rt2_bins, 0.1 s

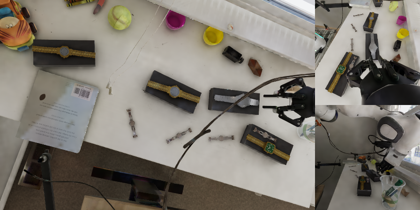R 537 -158 71, -6 64 -77, 100 10 0, 28. Camera 388 282 709, 11 -19 -98, 19 -96 21

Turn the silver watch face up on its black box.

0 128 130 126 128 128 128 175
